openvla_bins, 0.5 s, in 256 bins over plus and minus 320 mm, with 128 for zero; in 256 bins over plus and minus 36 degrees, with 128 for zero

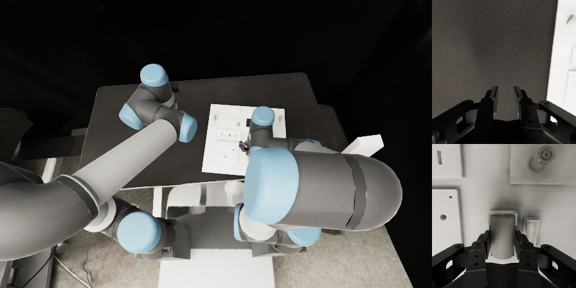R 165 41 1002, 2 47 88, 99 8 -6, 31. L -179 -91 925, 2 40 92, 100 4 -4, 23. Camera 949, -2 -47 -88

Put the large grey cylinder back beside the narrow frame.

128 127 127 128 128 128 1 128 128 128 128 128 128 68
